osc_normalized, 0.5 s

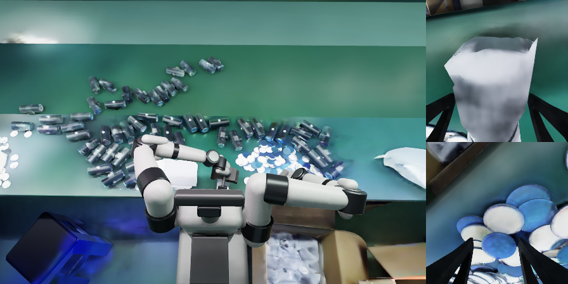R 230 -383 24, 11 -17 -98, 61 79 -7, 51. L 247 -61 35, 0 0 -100, 17 99 0, 85. Camera -162 -14 1233, 46 1 -89, 1 -100 0

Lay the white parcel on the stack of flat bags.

[0.017, -0.011, -0.021, -0.008, 0.015, 0.004, -0.15, 0.000, 0.000, 0.000, 0.000, 0.000, 0.000, -0.39]
